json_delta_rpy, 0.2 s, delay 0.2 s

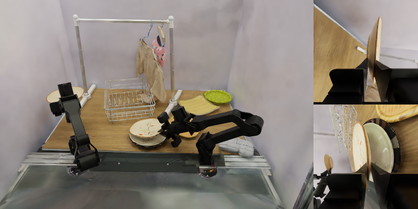R 135 -77 73, 44 72 -55, -28 -47 -84, 5. L 188 401 221, 82 41 -40, 36 18 92, 6. Camera -813 -78 822, 85 2 -52, 2 -100 0

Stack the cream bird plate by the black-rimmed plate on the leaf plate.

{"right": {"position": {"x": 0.1, "y": -1.5, "z": -4.6}, "rotation": {"roll": -2.1, "pitch": 1.2, "yaw": -0.4}, "grip": 0.00}, "left": {"grip": 0.00}}
